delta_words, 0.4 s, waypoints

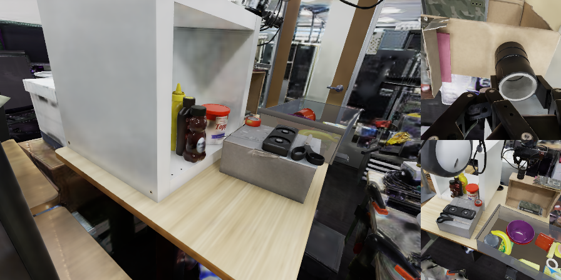R 111 7 932, -25 96 14, -48 0 -88, 46. Camera 313, 4 40 91, 100 -10 0

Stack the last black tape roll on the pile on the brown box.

R up 2 tipaway 0 close 35
